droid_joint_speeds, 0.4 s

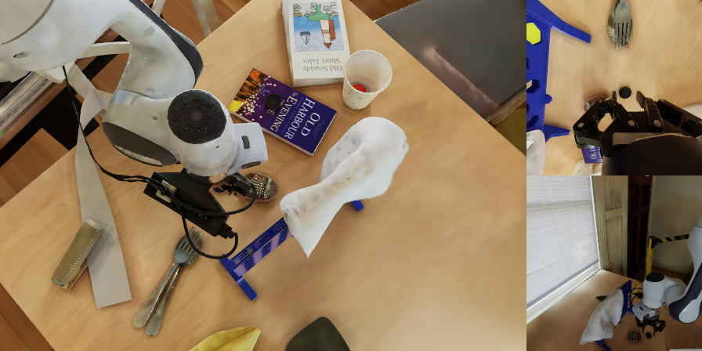R joints -4 29 10 -137 -18 164 -76, 477 75 31, 0 0 -100, -99 -16 1, 50. Camera 687 -45 941, -16 20 -97, 77 64 0

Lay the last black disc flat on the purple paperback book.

[0.03, 0.06, -0.03, 0.02, -0.02, 0.04, 0.02, 0.43]
